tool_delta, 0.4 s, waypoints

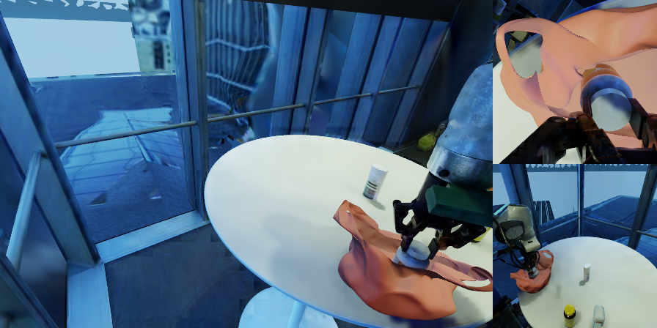R 357 357 324, 2 100 -1, -93 2 37, 40. Camera 459, 3 50 87, 100 -6 0

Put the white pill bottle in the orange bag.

R498498506498500496460
